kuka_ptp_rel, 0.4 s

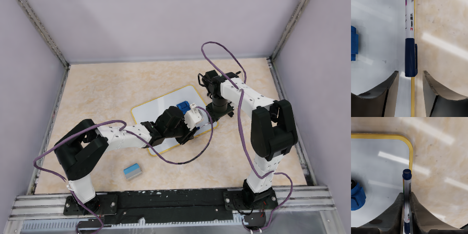R joints 19 106 81 -64 11 84, 318 -190 79, 6 -16 -99, -90 -43 2, 9. L joints -53 108 60 10 10 7, 269 -90 58, 33 -73 -60, -90 -43 1, 31. Camera -115 -33 874, 50 0 -87, -3 -100 -2

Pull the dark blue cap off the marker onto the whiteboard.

R: GRIP(0.0)
L: PTP_REL {A1 -0.14, A2 1.03, A3 1.04, A4 -0.14, A5 -0.15, A6 0.02}
L: GRIP(30.2)
